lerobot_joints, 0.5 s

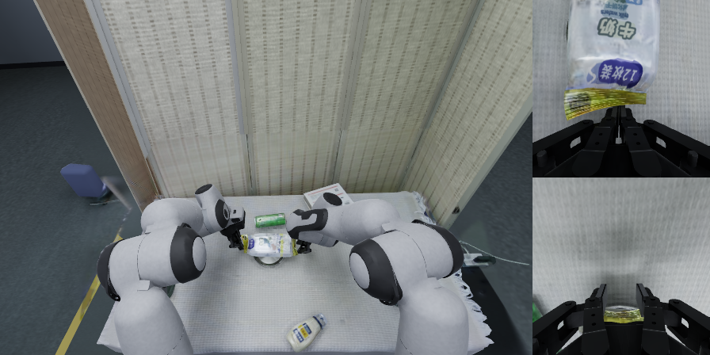R joints 8 25 9 -124 26 152 37, 553 -56 63, 2 29 -96, -100 -1 -2, 34. L joints 22 28 -22 -118 -12 134 52, 552 197 72, -15 -32 -93, -98 -3 17, 1. Camera -69 48 1106, 70 3 -71, 1 -100 -3
{"right_j1.pos": 8.0, "right_j2.pos": 25.5, "right_j3.pos": 8.8, "right_j4.pos": -123.5, "right_j5.pos": 26.3, "right_j6.pos": 151.7, "right_j7.pos": 36.9, "right_grip.pos": 40, "left_j1.pos": 21.8, "left_j2.pos": 28.2, "left_j3.pos": -21.8, "left_j4.pos": -117.7, "left_j5.pos": -11.7, "left_j6.pos": 133.7, "left_j7.pos": 52.2, "left_grip.pos": 2}

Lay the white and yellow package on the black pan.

{"right_j1.pos": 7.8, "right_j2.pos": 26.9, "right_j3.pos": 9.8, "right_j4.pos": -122.7, "right_j5.pos": 27.2, "right_j6.pos": 151.1, "right_j7.pos": 36.3, "right_grip.pos": 40, "left_j1.pos": 20.6, "left_j2.pos": 31.3, "left_j3.pos": -21.0, "left_j4.pos": -115.8, "left_j5.pos": -10.1, "left_j6.pos": 133.2, "left_j7.pos": 51.5, "left_grip.pos": 0}
